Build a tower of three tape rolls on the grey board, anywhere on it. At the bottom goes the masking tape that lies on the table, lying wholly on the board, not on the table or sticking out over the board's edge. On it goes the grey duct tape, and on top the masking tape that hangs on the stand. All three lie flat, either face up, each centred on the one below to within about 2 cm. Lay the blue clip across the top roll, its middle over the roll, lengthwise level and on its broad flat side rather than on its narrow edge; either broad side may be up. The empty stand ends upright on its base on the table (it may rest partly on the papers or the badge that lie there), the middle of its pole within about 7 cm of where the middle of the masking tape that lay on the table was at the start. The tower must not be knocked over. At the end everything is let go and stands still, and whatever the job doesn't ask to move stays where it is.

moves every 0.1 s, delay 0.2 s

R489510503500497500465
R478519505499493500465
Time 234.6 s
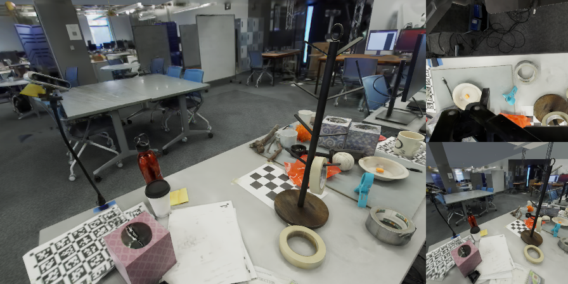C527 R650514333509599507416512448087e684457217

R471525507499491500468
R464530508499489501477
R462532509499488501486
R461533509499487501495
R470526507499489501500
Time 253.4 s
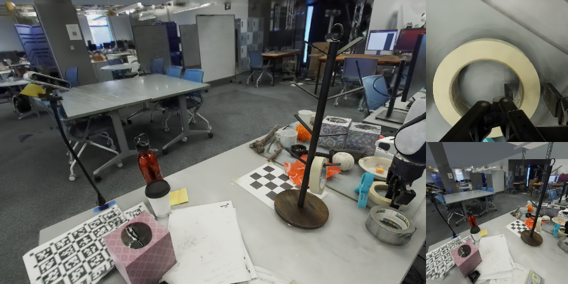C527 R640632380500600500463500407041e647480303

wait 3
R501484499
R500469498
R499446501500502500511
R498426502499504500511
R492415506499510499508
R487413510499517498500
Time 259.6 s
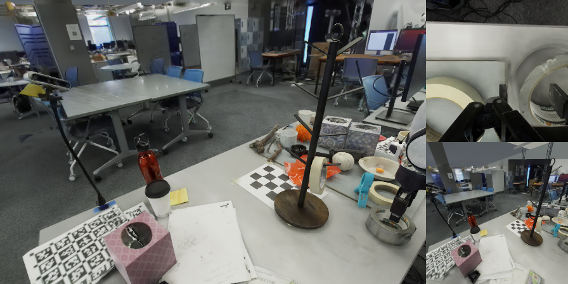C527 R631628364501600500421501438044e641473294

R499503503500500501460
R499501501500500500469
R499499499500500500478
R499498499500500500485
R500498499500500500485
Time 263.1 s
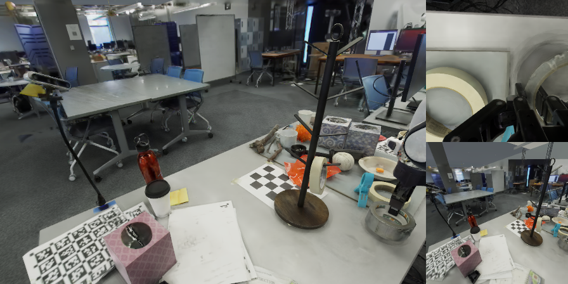C527 R631623367499600501421500439015e643471292

R544472513498515499490
R537485510498512499490
R537490513498513499490
R538491518498515499490
R541490522498517499490
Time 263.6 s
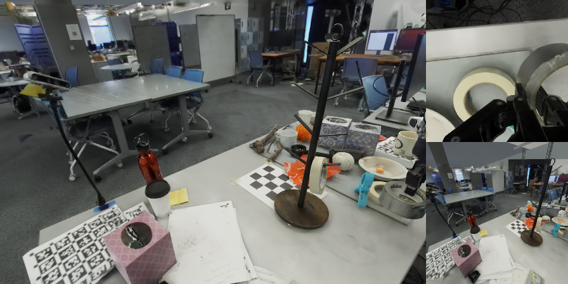C527 R644611371499600502413500450015e649465287

R534491521498514499490
R528492530498516499490
R521495536498518499490
R517497540498518499490
R511509538497515499490
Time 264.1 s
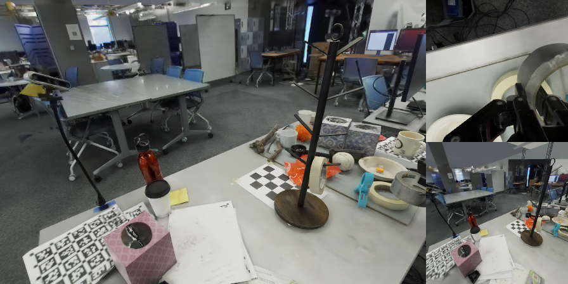C527 R655607378499600502406500467015e651466288

R506518532497512499490
R502525527497509499490
R500526522497507499490
R499523519498506499490
R499519518498505499490
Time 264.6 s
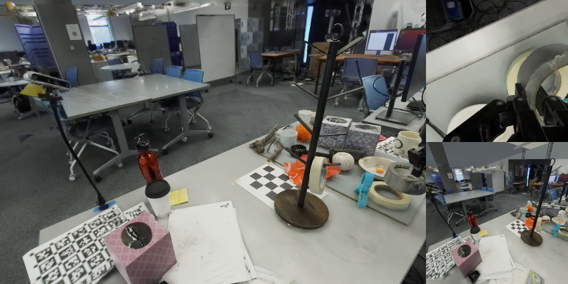C527 R657609386500600502402500479015e650470293

R499516517498505500490
R499515517499504500490
R499515516499504500490
R499515514499504500490
R500513512499504500490
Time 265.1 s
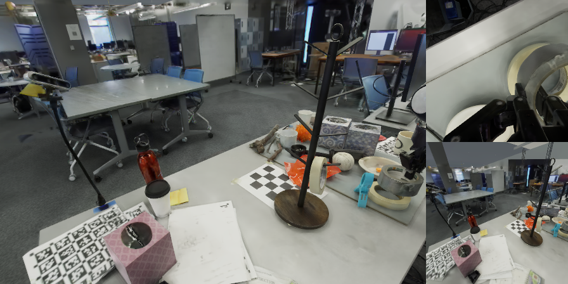C527 R655612389500600501402500482015e649473296

R501511511499503500490
R502509511
R502508510
R502508510
R502508509
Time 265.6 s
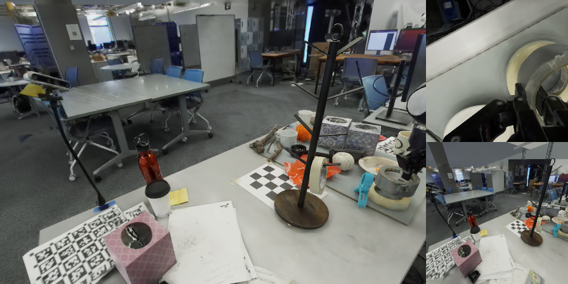C527 R655614390500600501401500484015e648475298

R502508508
R502506505
R501504502
R499501500
R499498499
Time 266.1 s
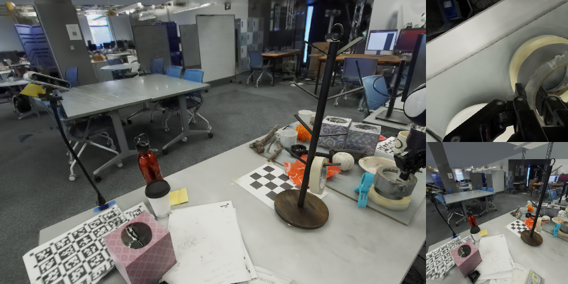C527 R656616392500600501401500485015e648477300

R499497498
R499497498
R500498498
R500498498
R500498498
R500498498
R500498498
R500498498
R500498498
R500498498
R500498498
R500499497
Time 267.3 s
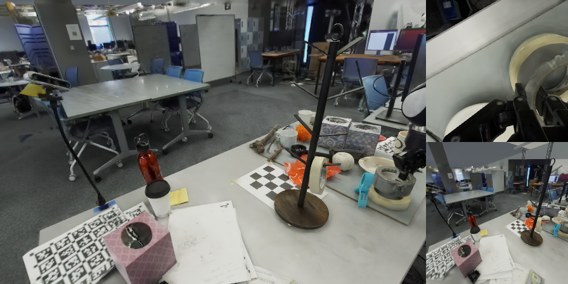C527 R655616393500600500401500485015e648477300

R501500497
R501500498
hold
hold
hold
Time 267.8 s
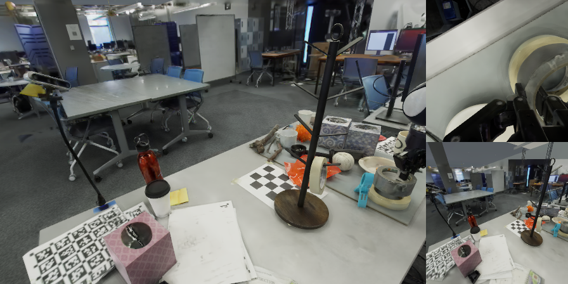C527 R655616392500600500401500486015e648477300

hold
R501506501
R501511501
R501515502
R501517503
R501517505
R501517507
R501514508
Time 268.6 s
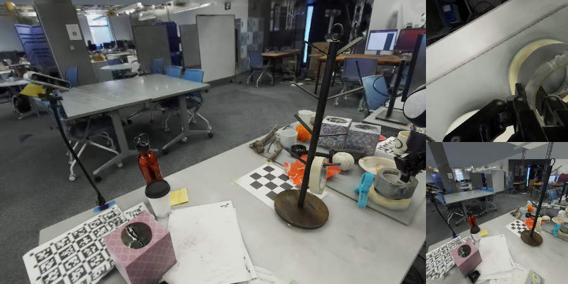C527 R656618390500600499401500486015e648477300

R501512508
R501510509
R500509509
R500509509
R500509509
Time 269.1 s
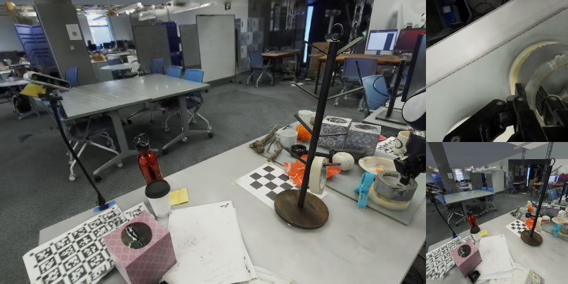C527 R656619390500600499401500486015e648478301

R501509508501499500520
R501507507501499500520
R501504506501499500519
R500501504500500500511
hold
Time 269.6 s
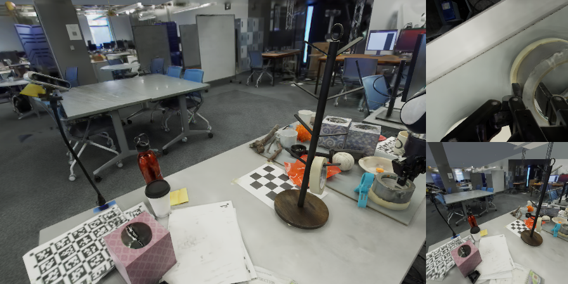C527 R656621392500600501401500486033e648480303

hold
R499500498
R500500497
R500500497
R500500497
R500500497
R500499498
R500484498
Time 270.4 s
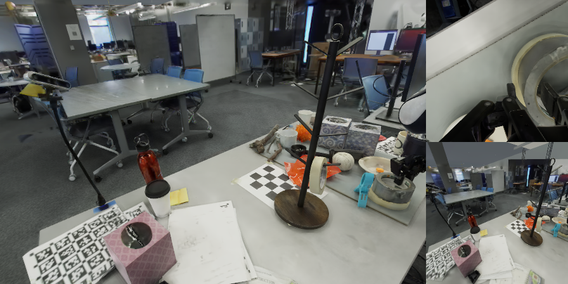C527 R656621393500600500401500485035e648480303

R500468499
R492447499501499503510
R485430498503498506510
R469430496506496513507
R456438492508494518500
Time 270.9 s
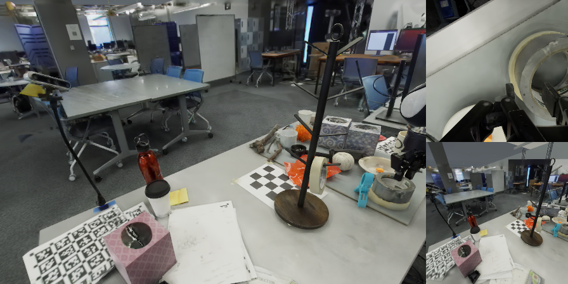C527 R653610395496600502401496485045e650475299

R446450487509493523500
R444458485509493524500
R449467484509493523500
R453473484509493521500
R466480485508494516500
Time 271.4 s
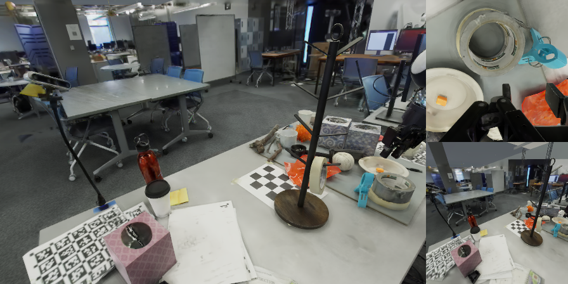C527 R632593395466593511408469477045e654467290

R467487483508494516500
R465491481508494518500
R472494482507495515500
R472499479507495515500
R470503477508495516500
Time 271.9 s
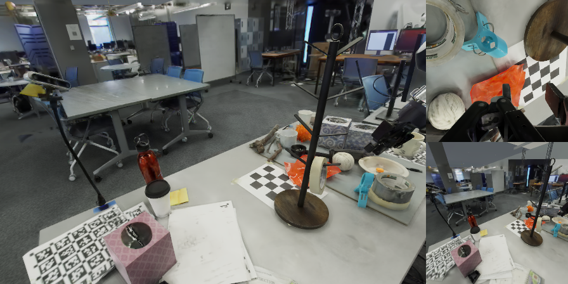C527 R616590391444581516419451468045e657465288

R474504478507496514500
R475511475507495514500
R476516475506495514500
R476520476506495514500
R486518482504497509500
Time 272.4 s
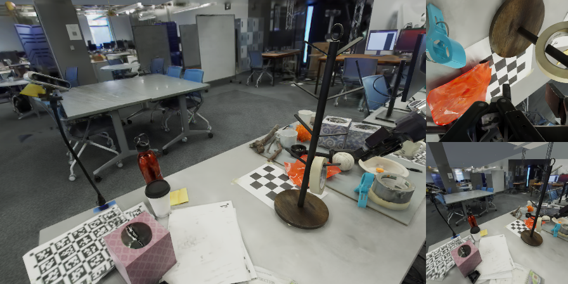C527 R605590385429568519432439460045e657466289

R489518484504497507500
R490515486504498507500
R490513486503498507500
R492513486503498506500
R495512487502498504500
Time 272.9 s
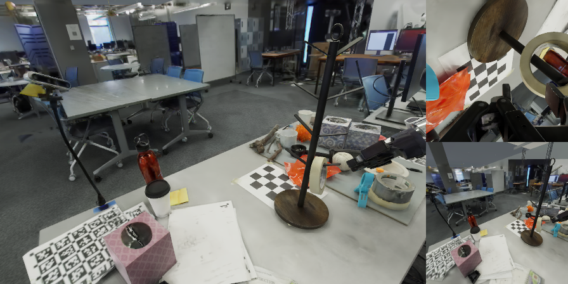C527 R598595381420557519442433454045e658468293

R496511488502499503500
R497510488502499503500
R497510488501499503500
R498510488501499503500
R499510489
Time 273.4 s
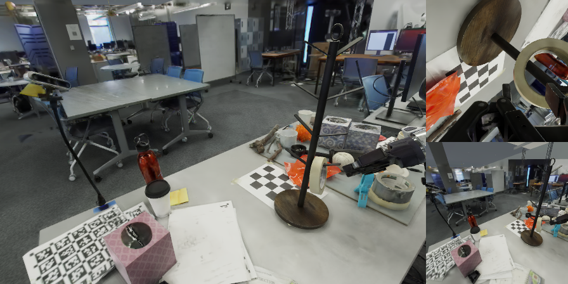C527 R594598379416551520447431451045e658470295

R501508490
R503507491
R504505492
R504505492
R504505492
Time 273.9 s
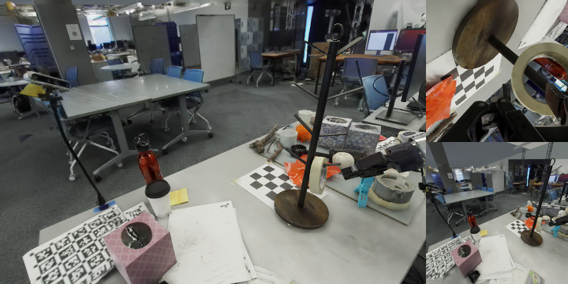C527 R593599378415549519448430451045e659471297

R504505492
R504504493
R503502495
R502501498
hold
